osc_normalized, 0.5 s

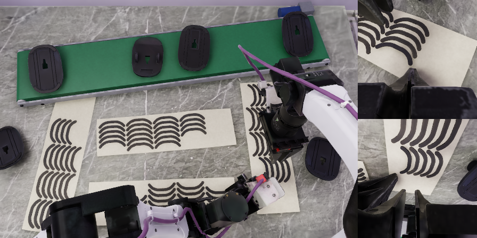R 253 -241 77, -6 4 -100, 22 -98 -5, 15. L 193 -211 20, 53 -78 -33, -84 -54 -7, 0. Camera 2 -5 863, 39 -1 -92, 3 -100 2

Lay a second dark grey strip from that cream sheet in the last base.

[0.006, 0.012, -0.193, -0.005, -0.040, -0.032, 0.68, 0.000, -0.001, 0.004, -0.005, 0.000, 0.000, 1.00]
